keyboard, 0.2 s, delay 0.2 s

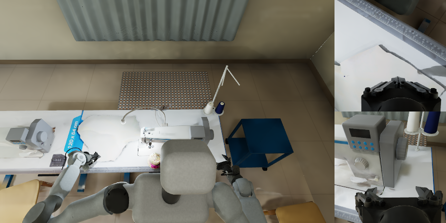R 356 1237 411, -23 62 75, 96 1 29, 89. L -469 1354 445, 18 91 37, -81 35 -47, 2. Camera 1414, 2 85 53, 100 -2 0

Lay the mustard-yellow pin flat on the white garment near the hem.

L> a13 f6 w2 i2 e5 j5 x2
